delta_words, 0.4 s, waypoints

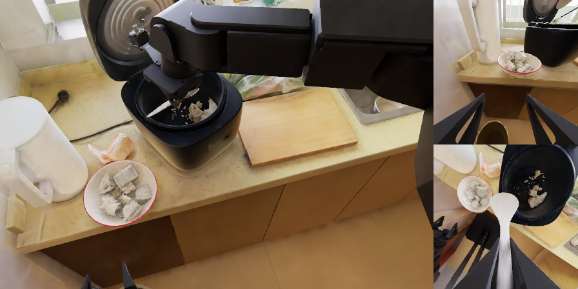R -76 446 406, -12 99 8, 63 1 78, 16. L -227 683 138, -33 24 91, 94 0 34, 70. Camera 773, 0 83 56, 100 0 0

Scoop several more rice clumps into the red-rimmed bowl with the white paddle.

R right 39 down 10 away 35 tipaway 9 ccw 26 tipleft 2 close 16 L right 0 tipaway 0
